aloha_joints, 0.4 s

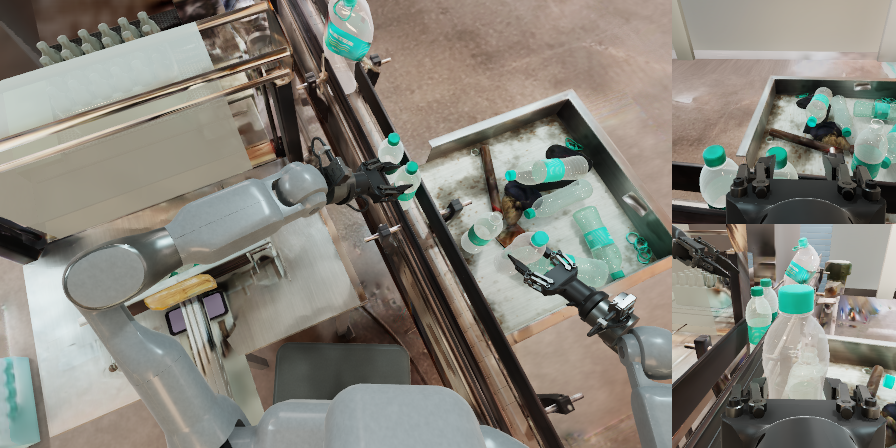R joints 8 -32 -51 114 80 -4 -41, 415 -394 323, 75 53 -39, 58 -81 2, 60. L joints 116 62 -86 -96 -113 14 7, 567 -118 388, 41 -77 -48, -88 -47 1, 55. Camera 116 27 1228, 37 1 -93, 2 -100 0
[2.018, 1.082, -1.505, -1.669, -1.978, 0.246, 0.125, 0.62, 0.136, -0.566, -0.887, 1.996, 1.405, -0.078, -0.709, 0.67]

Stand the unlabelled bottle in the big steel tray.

[2.090, 1.124, -1.519, -1.586, -1.962, 0.239, 0.092, 0.63, 0.096, -0.469, -1.123, 1.947, 1.315, 0.141, -0.617, 0.21]
